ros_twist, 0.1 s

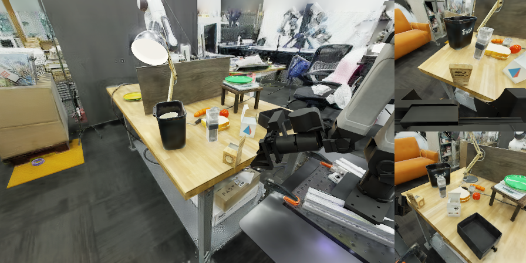R 287 105 59, 83 31 -47, 35 -94 1, 72. Camera 22 557 455, 70 -51 -50, -60 -80 -2

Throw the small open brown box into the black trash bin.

twist: {linear: {x: 0.067, y: 0.043, z: -0.063}, angular: {x: -0.03, y: 0.05, z: 0.03}}
gripper: {position: 0.072}
